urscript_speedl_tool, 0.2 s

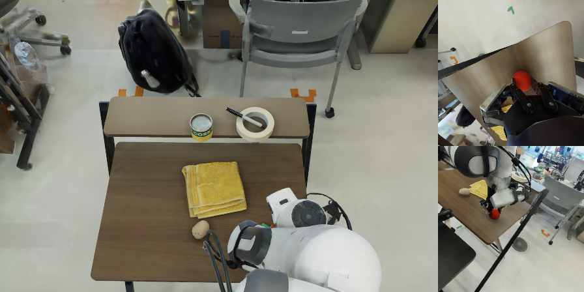R 169 1002 308, 0 98 21, -38 19 -91, 44. Camera 1034, -1 86 51, 100 1 0

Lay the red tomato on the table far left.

speedl(in_tool([-0.002, -0.001, -0.001, 0.00, 0.00, 0.00]), a=5)
rq_move(246)
